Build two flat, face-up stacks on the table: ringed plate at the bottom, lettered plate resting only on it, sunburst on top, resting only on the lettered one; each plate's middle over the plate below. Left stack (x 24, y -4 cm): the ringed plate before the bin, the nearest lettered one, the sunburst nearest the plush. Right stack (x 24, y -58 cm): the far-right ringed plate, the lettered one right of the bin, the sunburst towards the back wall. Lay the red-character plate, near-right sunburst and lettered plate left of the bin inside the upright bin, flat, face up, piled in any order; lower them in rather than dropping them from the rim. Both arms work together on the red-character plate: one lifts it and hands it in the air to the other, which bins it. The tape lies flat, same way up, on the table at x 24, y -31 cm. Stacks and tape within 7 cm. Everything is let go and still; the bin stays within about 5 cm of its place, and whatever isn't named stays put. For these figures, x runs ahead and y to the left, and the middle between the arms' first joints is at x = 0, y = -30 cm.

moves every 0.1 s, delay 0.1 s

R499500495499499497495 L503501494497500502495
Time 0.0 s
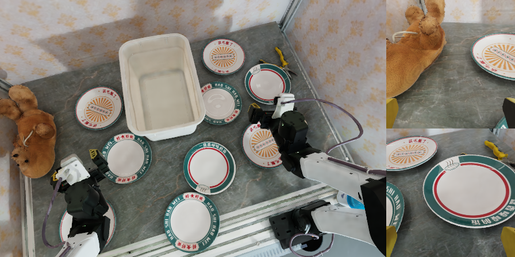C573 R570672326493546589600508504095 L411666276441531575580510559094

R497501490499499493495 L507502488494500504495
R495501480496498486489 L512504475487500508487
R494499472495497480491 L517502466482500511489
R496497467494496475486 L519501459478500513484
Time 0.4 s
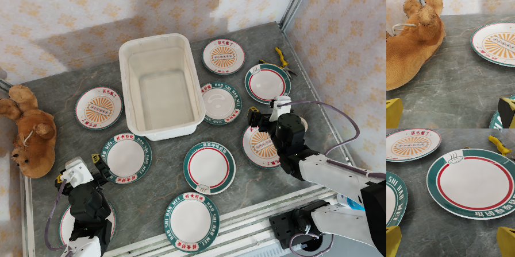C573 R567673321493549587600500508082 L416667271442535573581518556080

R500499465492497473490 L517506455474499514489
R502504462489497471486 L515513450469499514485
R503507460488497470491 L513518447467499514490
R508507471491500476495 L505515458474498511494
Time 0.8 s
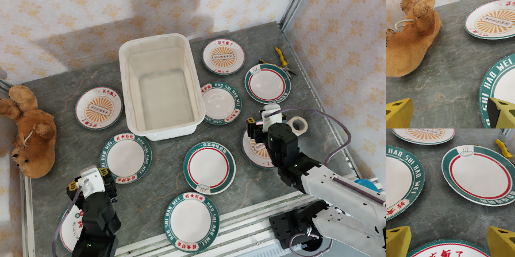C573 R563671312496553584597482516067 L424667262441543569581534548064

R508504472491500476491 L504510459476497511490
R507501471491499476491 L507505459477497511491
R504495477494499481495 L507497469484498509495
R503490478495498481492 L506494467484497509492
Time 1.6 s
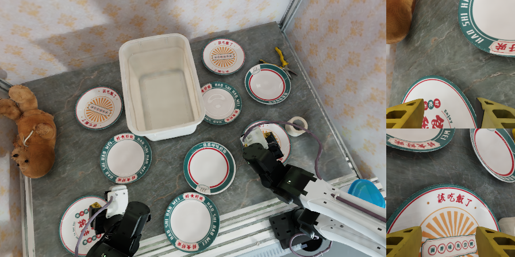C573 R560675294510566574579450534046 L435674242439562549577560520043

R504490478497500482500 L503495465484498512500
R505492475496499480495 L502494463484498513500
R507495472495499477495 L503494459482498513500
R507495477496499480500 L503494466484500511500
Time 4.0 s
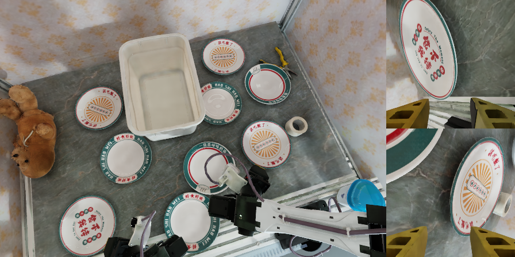C573 R554676266532571563536429560039 L446675216430568521564573478036

R507495499501499494500
R507496500501499495500
R505497501
R502497502
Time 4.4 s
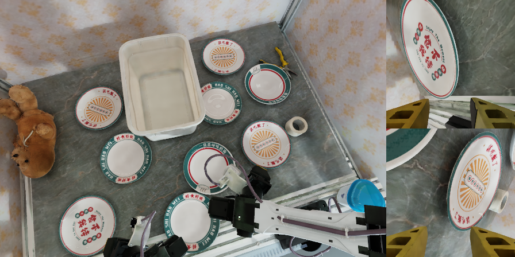C573 R556675266535569563533428561039 L446675215430568521564573478036

R500498502
R499499502
R499499502
hold
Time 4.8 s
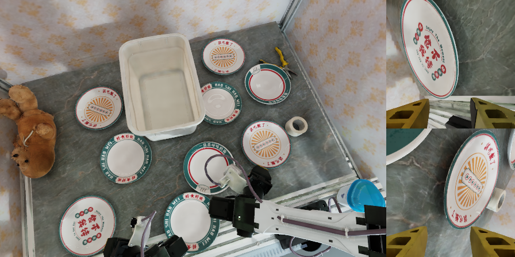C573 R556675266536568564532427560039 L446675215430568521564574478036

hold
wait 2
R502506504 L495507505
R504512509 L490514508
R507518512 L484520512
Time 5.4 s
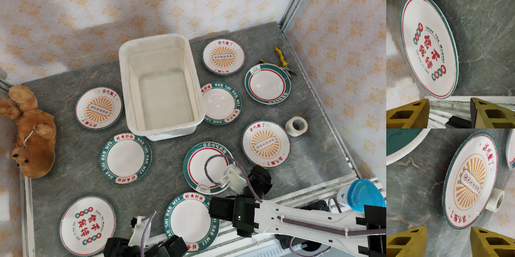C573 R556675267536568564532427560039 L446675216430568521565573479036

R510523514 L479524513
R510524515 L478522514500503500500
R507522517 L480519515501505499500
R506519518500498502500 L481515516502505498500
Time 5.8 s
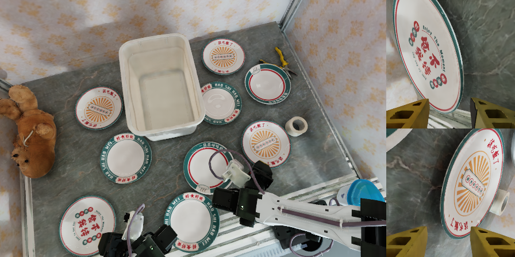C573 R560680271538568563532427560039 L438681218428567517564574479036

R506516519500497502500 L482512516503506498500
R506514519500497502500 L488508514503506498500
R505511519501497502500 L494505511503506500500
R501507514501497503500 L498503508502505500464
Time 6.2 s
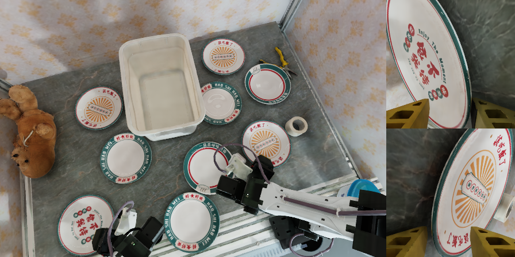C573 R563684277539568562532427560039 L434684220430569518565572478036

R497504508501496503500 L498502506503503500464
R496502504501497503500 L497502504502502500484
R498502502502498503500 L497503503502501500495
R499502502502498503500 L499503502502501499495
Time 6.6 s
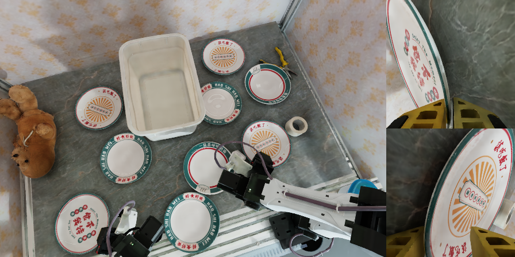C573 R563685278538568563531427561039 L433684221429568520564573477005

R499502502502499503500 L501503502502501498495
R499501501501499503462 L502502501
R499501501500500502462 L503502501
R499500501500500502484 L503502501
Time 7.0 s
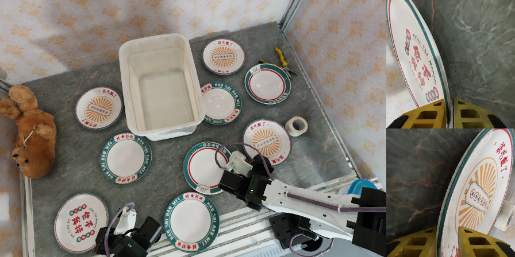C573 R563684279536566566531425559006 L432684221429567522563574477005

R498504497497500503495 L503503501
R498506496496500502495 L503503501
R498506496496500502500 L503503501
R498506496496500502496 L503495501502499502495
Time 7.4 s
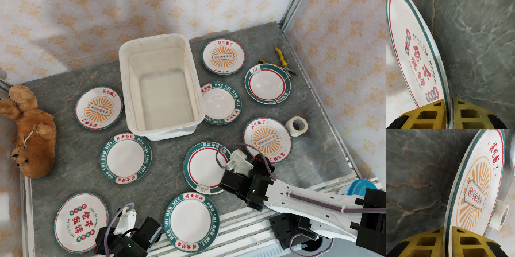C573 R563684280536566566531425558006 L432684221429567522563574477005

R498505496497500502496 L504487501503499506495
R498499496500500500496 L509474503504499510495
R497492497503500498496 L513460504505499513495
R497490498503501498496 L509459503505498514496
R492475501508501495496 L508453501504497515497
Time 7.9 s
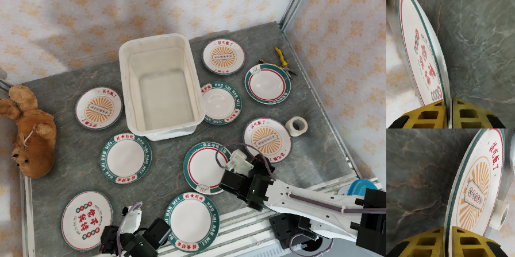C573 R563683280536566567531424558006 L438680224429565526562576480004

R486460504511501492496 L504444498501497520497
R484457506512501492496 L498449496499499520497
R490458508513501491496 L491459495499500519497
R500461510514501489496 L481469492497500519497
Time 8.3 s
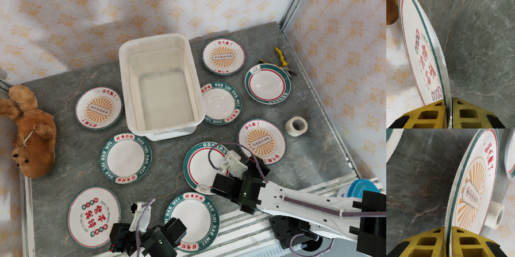C573 R555678278534566566534425557005 L446672226427563528562577487004

R504464510513500487496 L481473492496501519497
R503466512514499488496 L483475495496502517497
R500465513515498489496 L484475496496503516497
R499465514515497489496 L486476497496503515497
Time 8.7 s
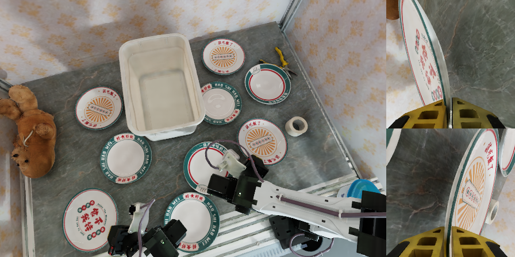C573 R555676278538566565534425556005 L444671225424560525559580488004

R499464514515497489496 L487478498496503514497
R499464515516497489496 L488481497496503513497
R500466514516497489496 L488484495496502511497
R502469514515496489496 L490488494496501508497
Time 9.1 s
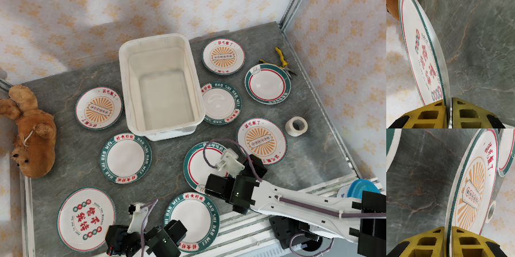C573 R554674278538565565534424556005 L443667226421555527553584487004

R503470514515496489496 L492491495496500506497
R503470515515496489496 L494495496496500504497
R503470515515496489496 L497497497497500502497
R503470515515496489496 L498499498
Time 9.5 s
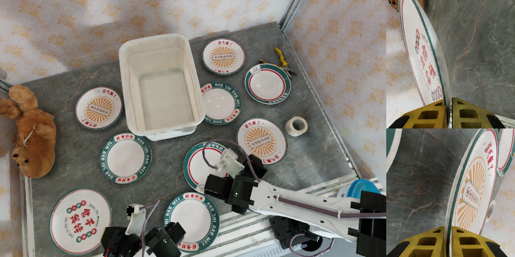C573 R554673278539565565533424556005 L441665225418551526549586484004

R503472514515496490496
R504476513514496491496
R505480511512497491496
R504484510510497493496
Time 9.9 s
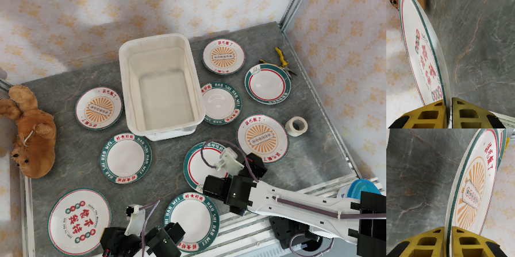C573 R554670279541559569529419552005 L441665225418551526548586483004

R502487509508497495496
R500490507507498497496
R499492506505498498496
R499495504503499499496
